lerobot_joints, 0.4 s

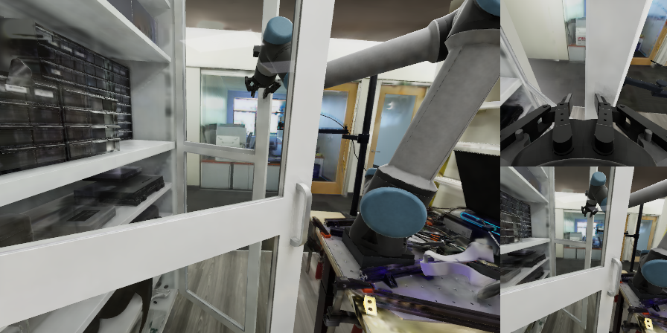R joints -208 -105 119 -157 -135 28, 396 -257 245, 16 -89 -42, -98 -18 0, 36. Camera 381 585 121, 4 -98 -20, -100 -5 6
{"j1.pos": -208.1, "j2.pos": -104.9, "j3.pos": 118.6, "j4.pos": -156.8, "j5.pos": -135.1, "j6.pos": 27.7, "grip.pos": 42}

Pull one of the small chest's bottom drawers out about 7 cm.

{"j1.pos": -204.8, "j2.pos": -105.4, "j3.pos": 114.0, "j4.pos": -149.7, "j5.pos": -137.7, "j6.pos": 30.6, "grip.pos": 42}
